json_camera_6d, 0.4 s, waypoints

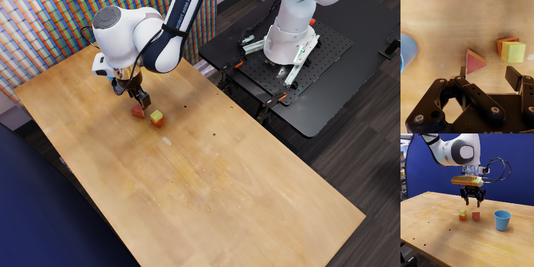R -210 -110 915, 1 45 89, 68 65 -34, 66. Camera 861, -1 -45 -89
{"arm": {"position": [-0.210, -0.110, 0.915], "rotation": [0.735, -0.609, 0.298, 0.678, 0.654, -0.336], "gripper": 0.066}}

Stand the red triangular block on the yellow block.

{"arm": {"position": [-0.224, -0.100, 0.935], "rotation": [0.737, -0.608, 0.296, 0.676, 0.656, -0.336], "gripper": 0.066}}
